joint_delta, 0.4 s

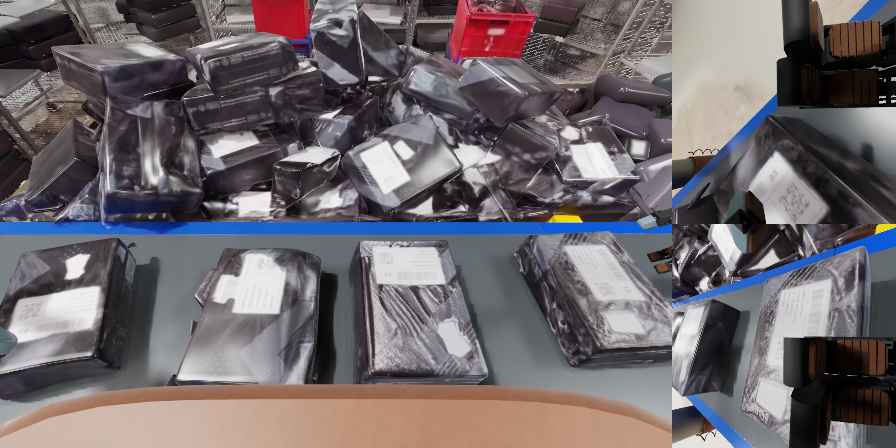R joints 152 -41 36 62 40 -84 -84, 473 -662 189, 20 85 -48, 19 44 87, 143, tips -79 -43 124, -124 -202 93, -99 -215 89, -14 -82 62, 5 -92 53. L joints -119 -69 -153 95 16 -92 -149, 335 698 181, -57 -58 -58, -5 73 -68, 145, tips -81 47 121, -117 208 89, -92 222 83, -12 83 62, 8 92 53. Torso joints 354. Base. Head 0 49. Camera 60 2 723, 66 0 -75, 0 -100 0

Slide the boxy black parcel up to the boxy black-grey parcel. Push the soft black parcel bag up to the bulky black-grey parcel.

R472474509476470518514502t500500500m500500500r500500499l500500500 L521489495478488532491501t500500500i500499501m500500500l500500500
